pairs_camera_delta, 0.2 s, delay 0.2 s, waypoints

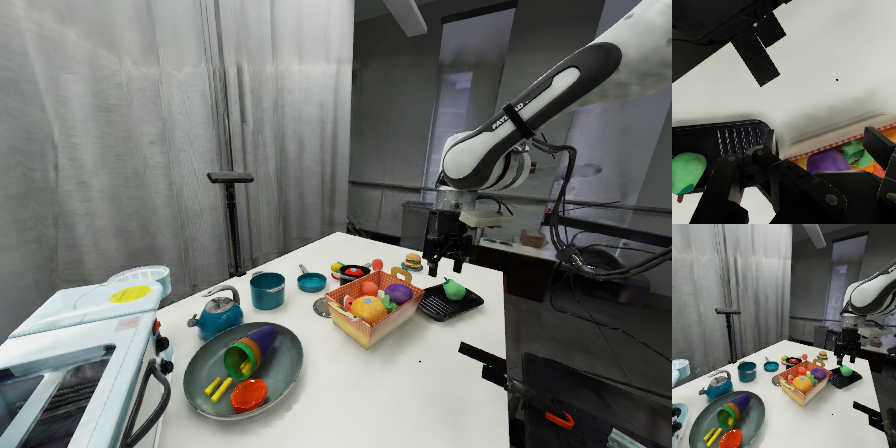R 283 132 620, -5 99 16, -90 2 -43, 87. Camera 490, 4 -96 -28

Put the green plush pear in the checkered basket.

position x=+33 y=+0 z=+52 rotation rx=+2.0 ry=+2.5 rz=+0.2
